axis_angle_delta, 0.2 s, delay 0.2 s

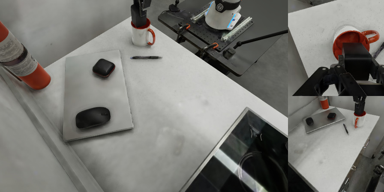R 488 -126 157, 0 -1 -100, 21 98 -1, 41. Camera 861 312 530, -32 -35 -88, -74 67 0

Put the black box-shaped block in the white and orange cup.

position: -0.5 0.1 -1.7; rotation: -0.44 -0.90 -0.04 0.5; gripper: 1.9
